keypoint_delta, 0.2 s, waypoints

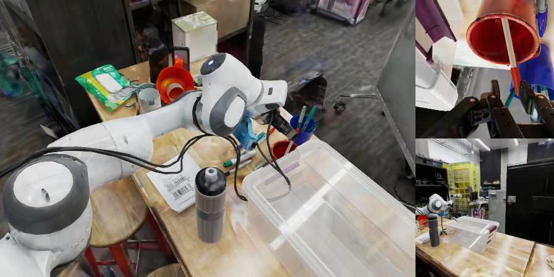R 236 637 616, 66 75 8, -34 20 92, 30. Camera 772, 0 73 68, 100 0 0

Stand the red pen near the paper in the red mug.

R499497500499500503502498495
